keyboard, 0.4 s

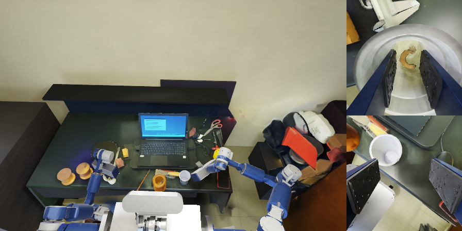R 156 1058 518, -24 91 35, 82 0 57, 59. L -408 1184 538, 0 100 0, 93 0 -37, 27. Camera 1245, 1 73 68, 100 -1 0

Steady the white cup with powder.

L> z9
